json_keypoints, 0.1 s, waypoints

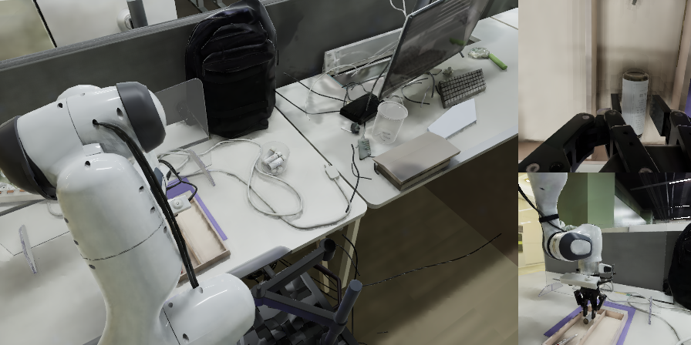R 479 -69 33, -2 0 -100, -5 100 0, 35. Camera -211 -25 981, 58 -33 -75, -50 -87 0
{"arm": {"points": [481.2, -68.7, 152.7, 480.2, -96.1, 32.8, 477.3, -41.5, 32.8]}}

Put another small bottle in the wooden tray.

{"arm": {"points": [486.8, -97.1, 212.5, 486.5, -120.2, 92.5, 483.5, -73.9, 92.5]}}
